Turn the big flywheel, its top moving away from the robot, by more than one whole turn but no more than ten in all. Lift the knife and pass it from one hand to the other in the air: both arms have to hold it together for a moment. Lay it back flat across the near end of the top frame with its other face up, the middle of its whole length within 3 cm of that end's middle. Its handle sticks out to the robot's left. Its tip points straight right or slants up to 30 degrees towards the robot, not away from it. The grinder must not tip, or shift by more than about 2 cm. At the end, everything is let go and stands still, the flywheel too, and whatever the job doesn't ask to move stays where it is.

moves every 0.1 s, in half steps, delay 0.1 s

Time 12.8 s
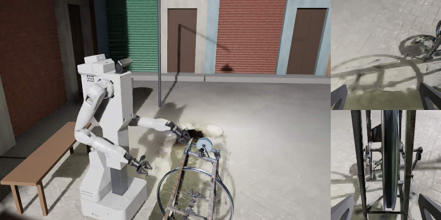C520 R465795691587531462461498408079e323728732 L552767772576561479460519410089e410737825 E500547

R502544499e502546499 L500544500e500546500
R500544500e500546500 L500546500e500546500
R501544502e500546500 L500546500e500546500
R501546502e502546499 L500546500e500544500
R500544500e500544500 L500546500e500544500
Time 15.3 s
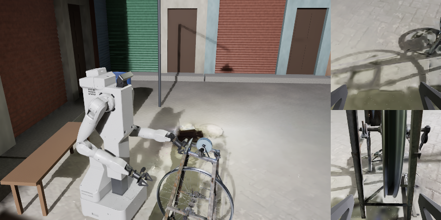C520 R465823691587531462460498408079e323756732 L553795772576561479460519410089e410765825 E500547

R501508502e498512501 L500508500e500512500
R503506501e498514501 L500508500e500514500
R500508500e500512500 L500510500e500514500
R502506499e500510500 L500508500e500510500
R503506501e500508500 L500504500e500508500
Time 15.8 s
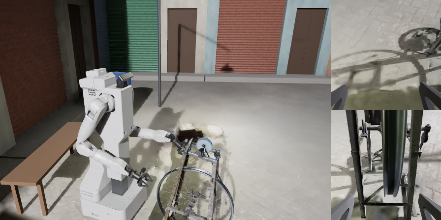C520 R465824691587531462460498408079e323757732 L553796772576561479460519410089e410766825 E500547

Re500508500 Le501508502
Re498506501 Le500508500
Re498506501 Le500508500
Re498506501 Le500508500
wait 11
R511526491500500496500
R523552482499500492500
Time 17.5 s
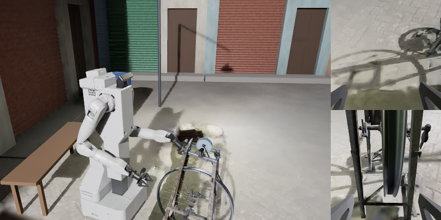C520 R465825691587531462460498408079e325758732 L553796772576561479460519410089e410766825 E500547

R528560479498500494500
R533556475498500494495
R536556478499500492495
R533556481499500494500
R536556482498500494495
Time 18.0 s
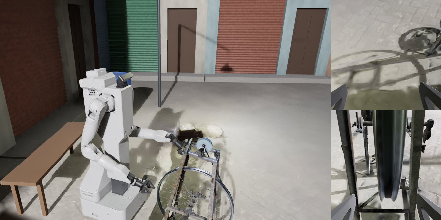C520 R471839686589525461460499408074e337762727 L553796772576561479460519410089e410766825 E500547

R541556480497500493495
R542554482497498493495e578518469
R549548481499498492495e585516465
R550550479496500491495
R548546479497500493495
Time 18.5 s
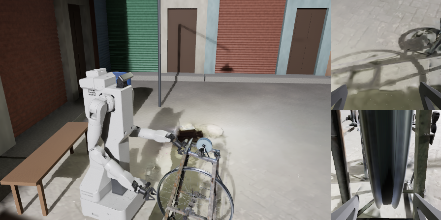C520 R479852681590518461460499408065e354766721 L553796772576561479460519410089e410766825 E500547

R534524494498500496495
R518504501499500498495
R505500507502498499495
R494508507501498502495
R494508507501500502495
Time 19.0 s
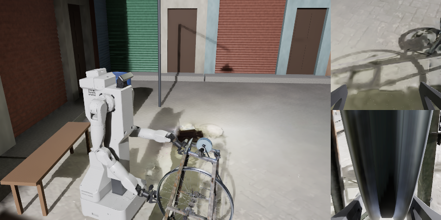C520 R486856678591514460460499408056e367767718 L553796772576561479460519410089e410766825 E500547

R498506505500500500495
R499504503500500500495
R501502502500500500495
R501502502500500500495
R501502502500500500495
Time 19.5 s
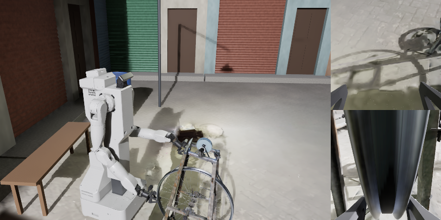C520 R485856679591515460460499408046e366767719 L553796772576561479460519410089e410766825 E500547

R501502502500500500495
R501502502500500500495
R499502503500498500495
R501502502500498500495
R501502502500500500495
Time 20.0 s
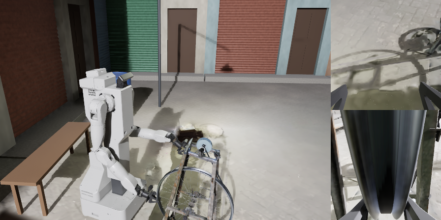C520 R484856678590515460459499409041e365767719 L553796772576561479460519410089e410766825 E500547

R497482503502500504509
R493460505503500507500
R489432505505500507500
R489416505504498505500
R496398502503498507500
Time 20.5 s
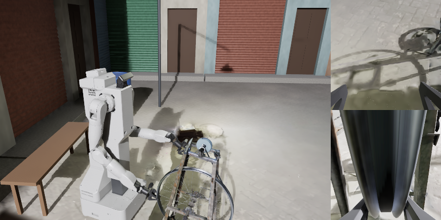C520 R483850679589524460459499409041e355766721 L553796772576561479460519410089e410766825 E500547

R500390500504500509500
R509380496505500511500
R518376492506500513500e455494491
R529374487507502512500
R538372482507500510500
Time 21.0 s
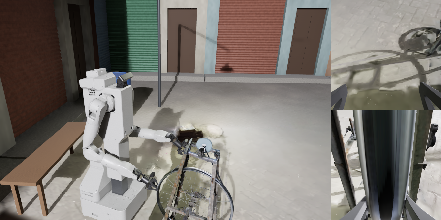C520 R484825679584539463460498408041e341764722 L553796772576561479460519410089e410766825 E500547

R550374479505500511500
R557374475505500511500
R568378471507502510500
R578378469506502508500
R580386468505502507528
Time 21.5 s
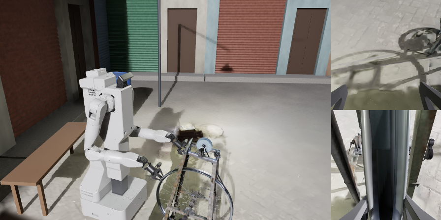C520 R493800675576555466461498408041e346765719 L553796772576561479460519410089e410766825 E500547

R580394468504500505528
R529458487499500498517
R482518508496500491500
R442574521497502493500
R449570518
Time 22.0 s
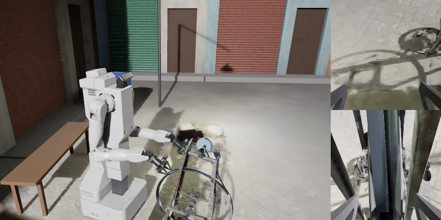C520 R503785672578552466460500408069e357766717 L553796772576561479460519410089e410766825 E500547

R460556513497500497500e452496499
R471546508493500490500e456496495
R460560509493500490500
R462560508
R465562511497500499500
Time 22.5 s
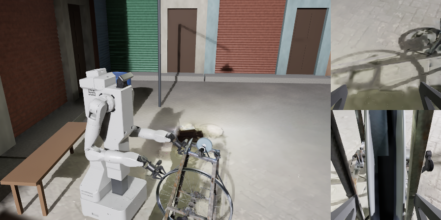C520 R494799675581546464460500409069e345765719 L553796772576561479460519410089e410766825 E500547

R473558509496500491500
R471566508495500489500
R472556506
R475560507497500497500
R483560505494500492500
